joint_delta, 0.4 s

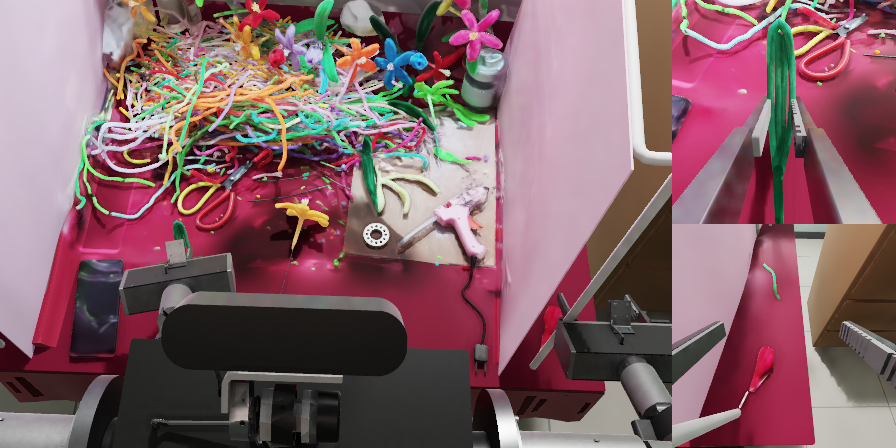R joints 65 -69 -68 -138 28 64 2, 315 -408 133, 78 -1 -62, 0 -100 2, 92. L joints -77 -98 147 -114 57 88 -55, 412 231 48, 70 17 -70, 23 -97 -1, 16. Camera -122 -40 1166, 47 2 -88, 4 -100 0

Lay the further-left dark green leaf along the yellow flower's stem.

L475477538511437460610496
